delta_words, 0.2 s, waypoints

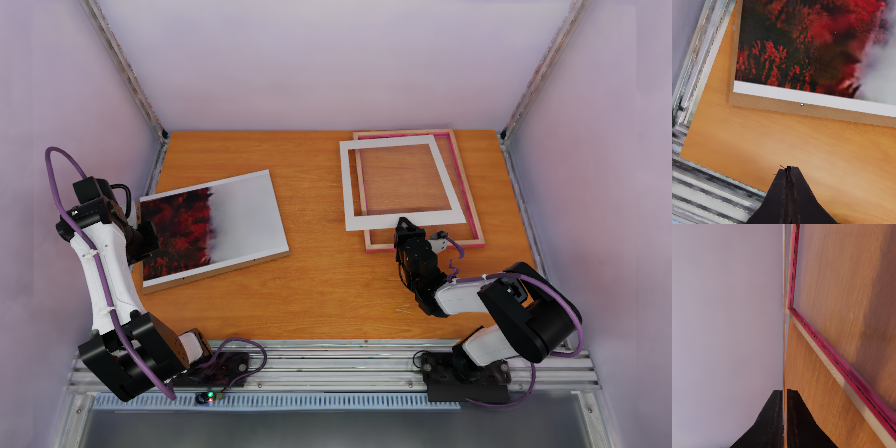R 177 838 497, -6 24 97, 7 97 -24, 1. L -417 766 373, -10 97 23, 90 0 43, 0. Camera 967, 1 86 51, 100 -1 0

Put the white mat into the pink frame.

R right 15 away 5 tipaway 0 close 1 L right 1 up 1 near 1 cw 1
